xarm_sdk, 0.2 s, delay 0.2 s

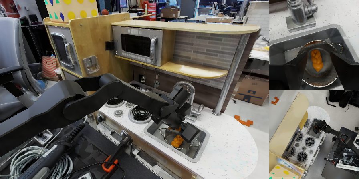R 617 -187 49, 59 -18 -79, -29 -96 0, 48. Camera 189 -314 513, 63 56 -54, 65 -76 -4
arm.set_servo_cartesian([616.9, -187.1, 49.2, 179.9, -38.2, -16.7])
arm.set_gripper_position(479)

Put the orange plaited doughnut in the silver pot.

finish()
